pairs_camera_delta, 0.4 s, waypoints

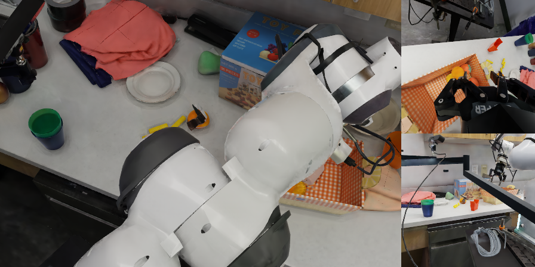R 170 39 1049, -51 53 68, -71 -70 0, 70. Camera 1060, 0 -55 -84

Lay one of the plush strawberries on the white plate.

position x=+66 y=-27 z=+19 rotation rx=+11.5 ry=+3.2 rz=+12.8 grip=-1
